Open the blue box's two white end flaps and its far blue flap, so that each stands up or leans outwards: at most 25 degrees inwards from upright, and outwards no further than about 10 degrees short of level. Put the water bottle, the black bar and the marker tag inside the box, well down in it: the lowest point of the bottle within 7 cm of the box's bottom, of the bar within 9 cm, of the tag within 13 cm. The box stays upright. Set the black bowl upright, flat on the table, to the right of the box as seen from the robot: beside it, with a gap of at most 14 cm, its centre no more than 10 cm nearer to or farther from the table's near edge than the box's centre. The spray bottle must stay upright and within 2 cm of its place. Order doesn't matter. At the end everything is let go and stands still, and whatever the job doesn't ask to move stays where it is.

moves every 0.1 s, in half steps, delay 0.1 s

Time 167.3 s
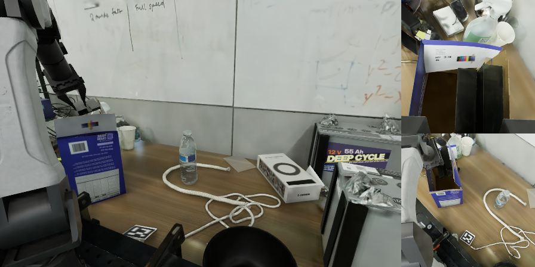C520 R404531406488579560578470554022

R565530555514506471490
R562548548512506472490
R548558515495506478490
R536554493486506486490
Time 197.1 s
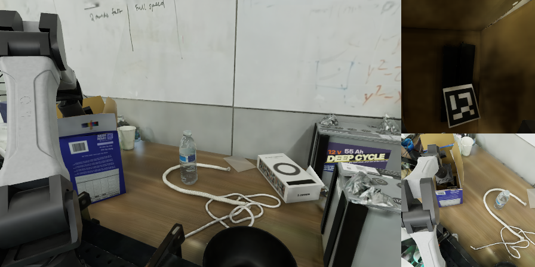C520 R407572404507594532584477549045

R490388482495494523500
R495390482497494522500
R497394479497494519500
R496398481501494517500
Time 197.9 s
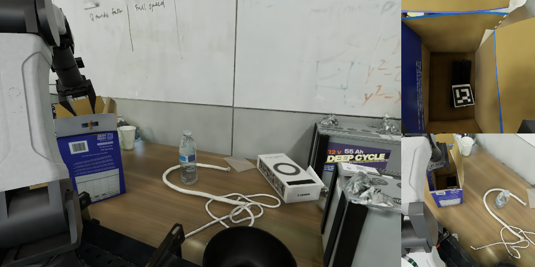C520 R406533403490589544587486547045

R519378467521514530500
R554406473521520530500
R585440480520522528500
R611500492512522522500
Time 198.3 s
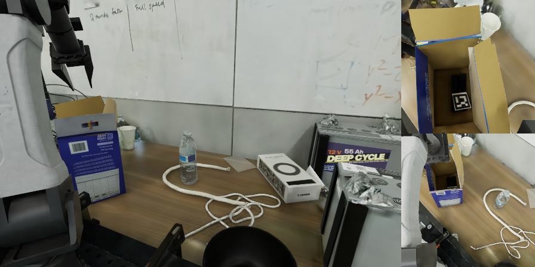C520 R415512397484580559593491536045

R617536512511518517500
R611552525510512514500
R607550530514506512500
R609540531519504510500
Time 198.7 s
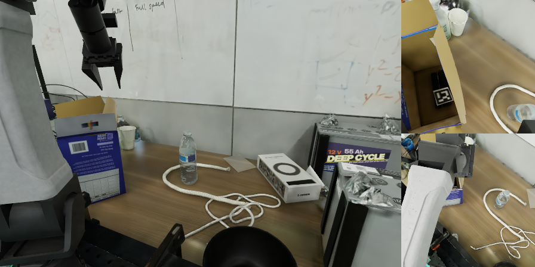C520 R439517394491578562598496519045

R612530531522502510500
R613528532523502508500
R615528533524502507500
R614534530523500505500
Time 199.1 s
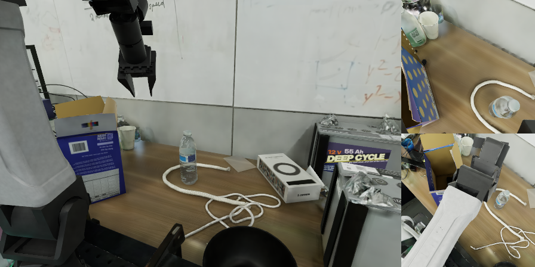C520 R458521395495573568600499509045

R617534527522500503500
R608548528522498503500
R598570529521498502500
R561602528512494503500
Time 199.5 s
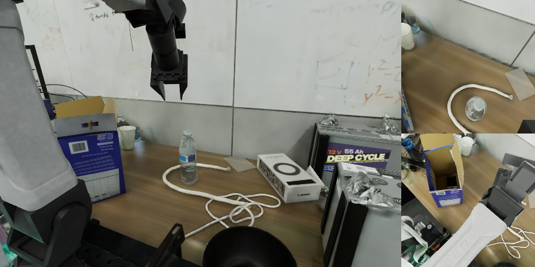C520 R481525395502565576600499498045

R531622530508490503500
R507596529505488503500
R501558527506488502500
R500524529508488498500
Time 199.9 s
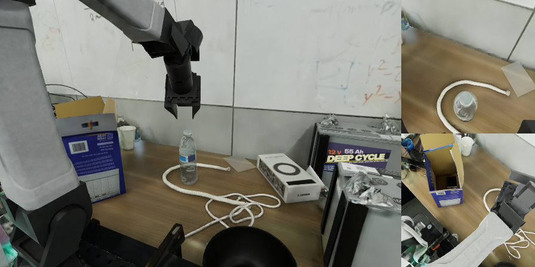C520 R485538395501565576600501498045

R500518526508490498500
R498526518504490501500
R496528514501490503500
R494532508498492503500
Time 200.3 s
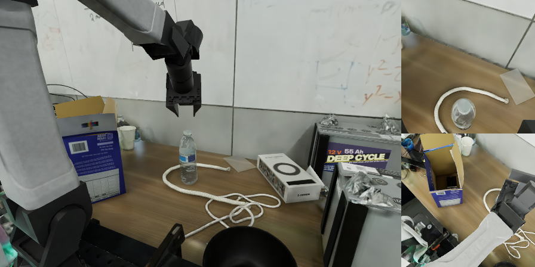C520 R486537398500561579600499501045

R496528502496494502500
R498516499
hold
hold
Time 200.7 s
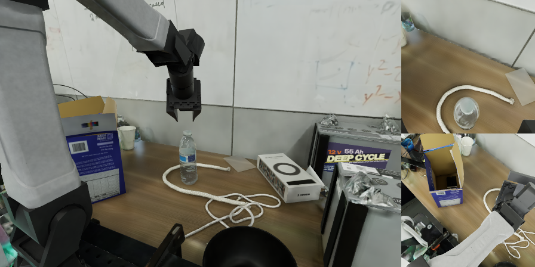C520 R485541399497562578600501504045

hold
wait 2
R502518511
R502534523
R501550534
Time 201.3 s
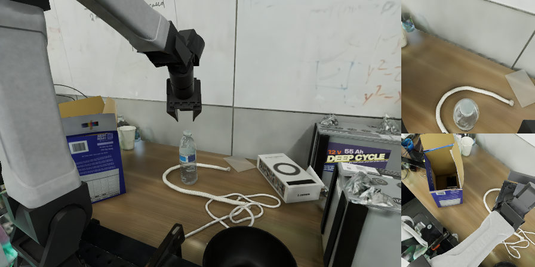C520 R485542399497562578600500504045

R498558539499504502500
R499554542
R494546546
R495534544504506498500
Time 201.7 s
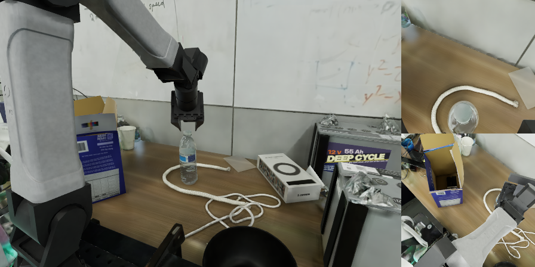C520 R486553405495563577600502504045

R499528542502506497500
R500520540502506497500
R501518542502506497500
R503502535505506496500
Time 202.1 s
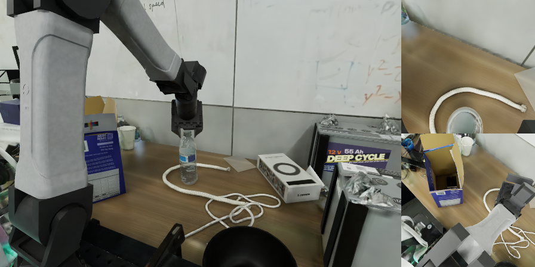C520 R485560409494564576600503505045

R503486531506506494500
R506474528508506496500
R505474525508506496500
R505476522505506496500
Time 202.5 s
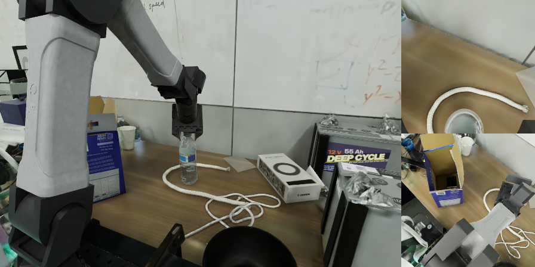C520 R485561410495564577600503505045

R503476521505506496500
R501480517504504498500
R499490509
hold
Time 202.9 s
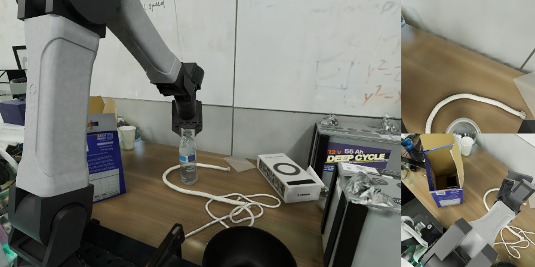C520 R485559413497562578600501503045

hold
R501500498500502500460
R501500498500500500460
R498500499500500500468
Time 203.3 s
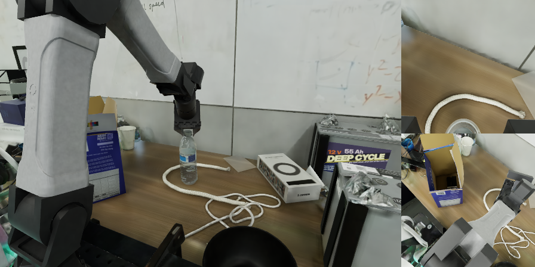C520 R486559413498562578600501502026

R498500499500500500475
R498500499500500500475
R498500499500498500475
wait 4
R501472496
R501442496
R497396493503500499490
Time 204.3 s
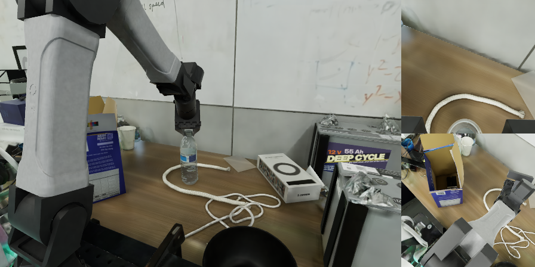C520 R486558413497563578600502502026

R492354490506500499490
R482328483508496498490
R471324479508494498490
R455342470503490502490
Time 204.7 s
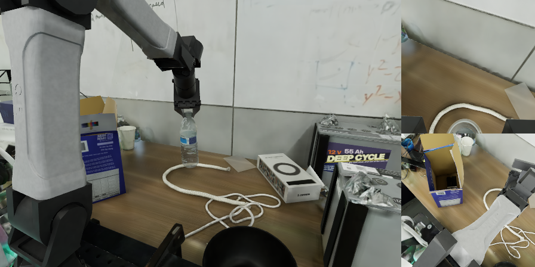C520 R486538414499559581600499502026

R442362461497488505490
R435374457493486507490
R434374454494486508490
R434368451494484508490
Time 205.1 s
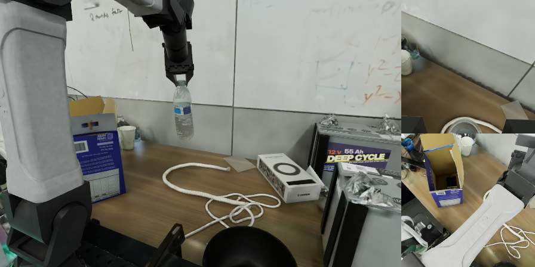C520 R481514414497555584600497506026

R432364450497484508490
R427366452497482508490
R423380454493482510490
R402418457488478511490
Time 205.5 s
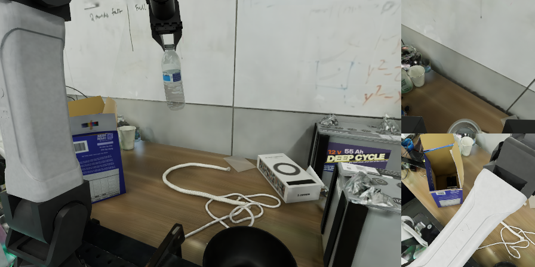C520 R472482410493547588599493512026

R384456462482476512490
R362500459477474513490
R352516462477474513490
R356520465482478510490
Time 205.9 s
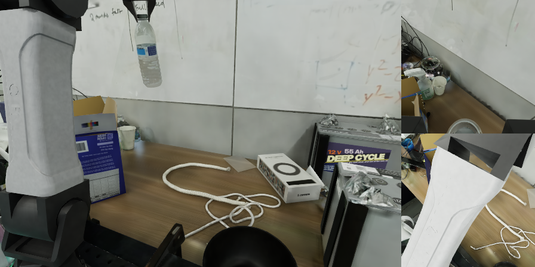C520 R451472407477547585596496528026

R363506465488480507490
R368496468492484504490
R372494468495486504490
R372498473496488502490
